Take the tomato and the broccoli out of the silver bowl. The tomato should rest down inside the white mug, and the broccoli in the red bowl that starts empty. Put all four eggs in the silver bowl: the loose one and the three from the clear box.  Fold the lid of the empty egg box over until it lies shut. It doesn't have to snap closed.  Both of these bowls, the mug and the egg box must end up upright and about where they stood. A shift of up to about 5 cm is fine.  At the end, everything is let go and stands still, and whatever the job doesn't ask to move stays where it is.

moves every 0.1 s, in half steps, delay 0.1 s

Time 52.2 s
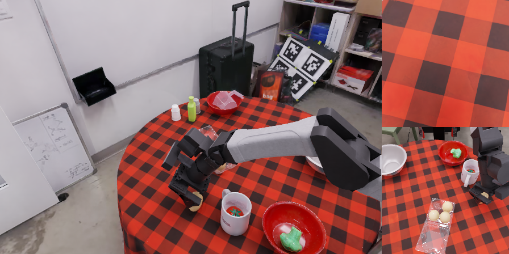C539 R495667368448584516529500596073

R512536490497504492490
R509526492498504494490
R505510497499502498495
R504506500499502498490
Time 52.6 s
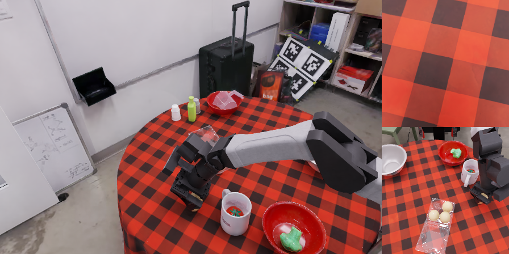C539 R496671367451586516531500595062

R504506500499500498495
R504506500499500498495
R504500500499500498495
R504496500499500498505
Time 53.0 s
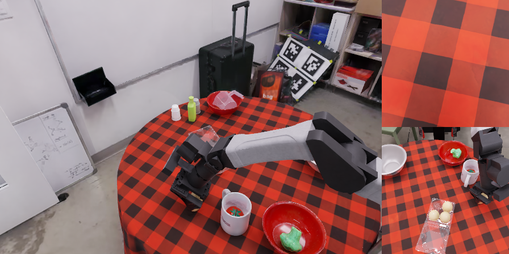C539 R496671367451586516531500595061

R504496500
R504496500
R504496500
R504496500
R504496500
R504496500
R504496500
R504496500
R504496500
R504496500
R504496500
R504496500
R503496501
R503496501
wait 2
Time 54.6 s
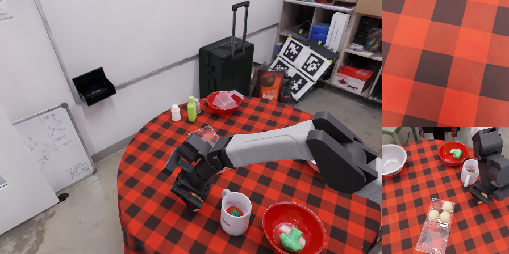C539 R496671366452586516531500595061

hold
R498488501
R498478501
R505452504501502502500
R511426510501504502500
R536402523502512503500
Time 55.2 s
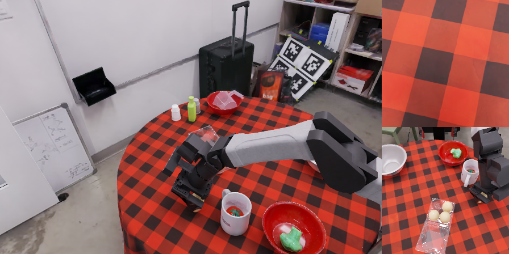C539 R498671366454588515531501595061

R553378535504518507500
R563376550507522512500
R558384562511526514500
R556404562511524514500
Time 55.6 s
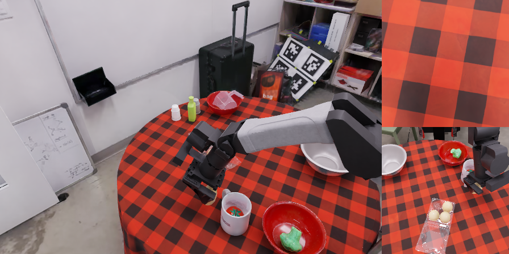C539 R509660367459590515537502593061

R529432546511518514500
R528440541511516514500
R536438541511518514500
R550428546511520514500
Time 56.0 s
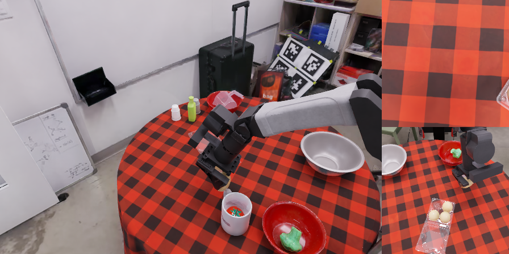C539 R518654372460590519546501589061

R536434546511516514500
R539438554513518513500
R544446550513518513500
R559450548512520511500
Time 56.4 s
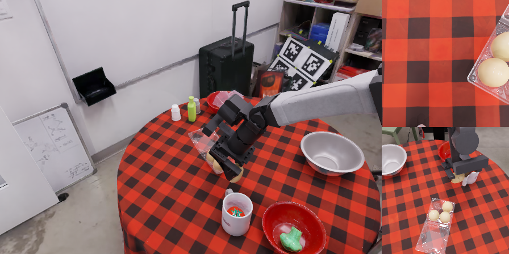C539 R528649376462590522553501585061

R538454545513516513500
R535454556515516516500
R538456556518516517500
R552460557517518515500
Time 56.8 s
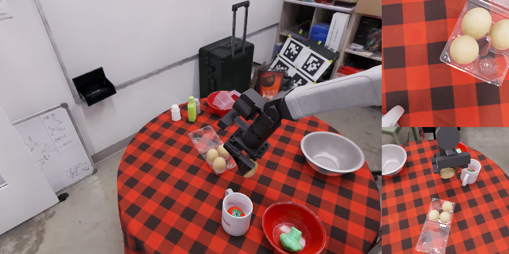C539 R539648379466591524560501580061

R536458553517516515500
R536458560518516517500
R540458560520516516500
R555460560520516516500
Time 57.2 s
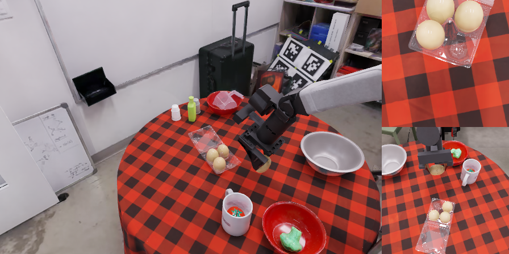C539 R550648384469591527567501574061

R537460555519512514500
R539460558519512514500
R540460560521512515500
R555460560520514513500
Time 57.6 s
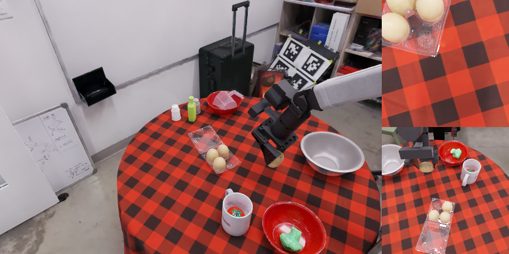C539 R560648388471591530574501567061

R540460553520510513500
R544460558520510513500
R546462558521510511500
R557464561521512511500
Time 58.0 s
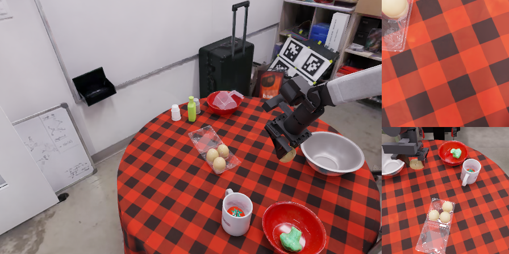C539 R571648393474591533580501560061

R543464553521508511500
R546468554521508511500
R547470556521508511500
R557472561521510511500
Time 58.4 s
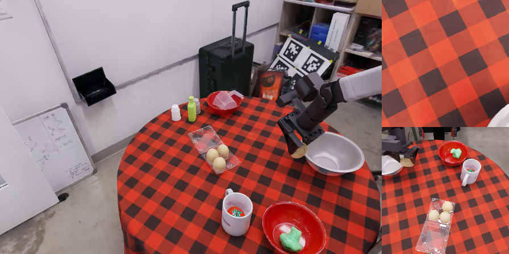C539 R581648397478591535585500553061

R543470553521506511500
R546476554520508509500
R546482554518508510500
R556488559518510510500
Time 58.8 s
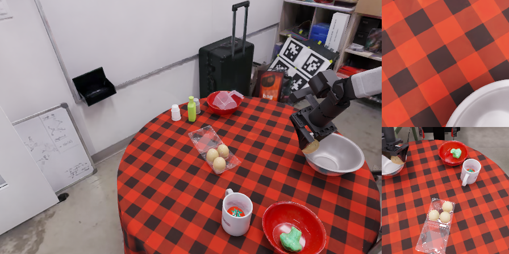C539 R592648402481590538589499546061

R542490552518506510500
R547498556519508507500
R548508557517508508500
R556518559516510507500
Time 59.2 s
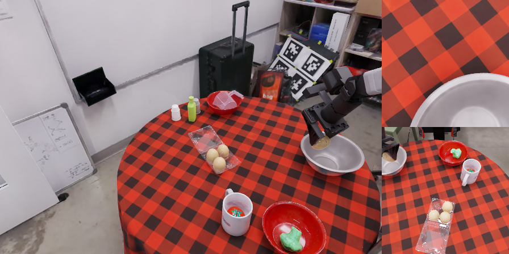C539 R602648406484590541592499538061

R555540557513512506500
R551556558515514505500
R531544556518508505500
R510544553519504504500
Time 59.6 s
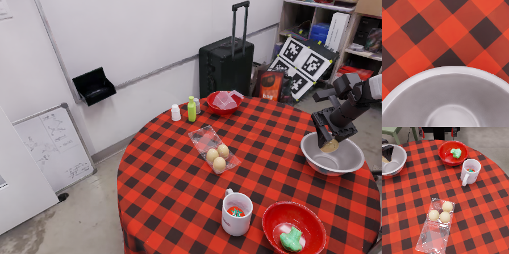C539 R612656408487590541595500530061

R499540550522502505500
R496542545519502504500
R496540538517502504500
R498538530515502505500
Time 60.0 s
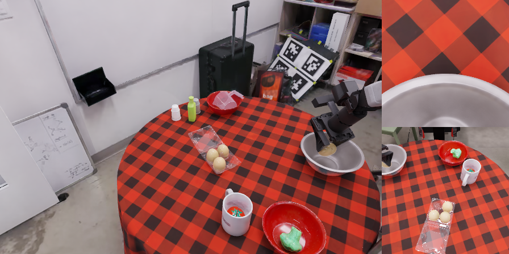C539 R613663411487589543596500529061

R497530528515502505500
R498526527515502505500
R498526523514502503500
R498524520512502504500
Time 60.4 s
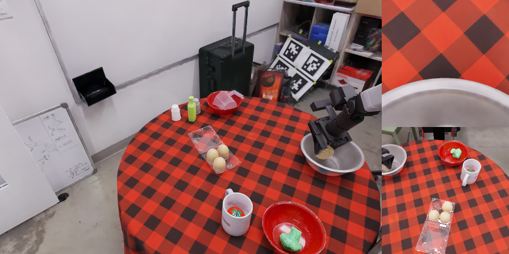C539 R613667413487589544596499529061

R497522518511502502500
R497520518511502502500
R497516518511502502500
R497512518511502502500
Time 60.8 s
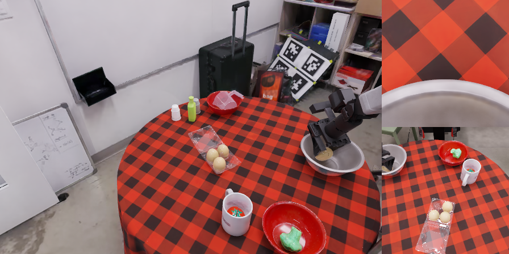C539 R613669413487589545596499529061

R498510515509502504514
R498510515509502504514
R498510515509500504510
R498510515509500504500
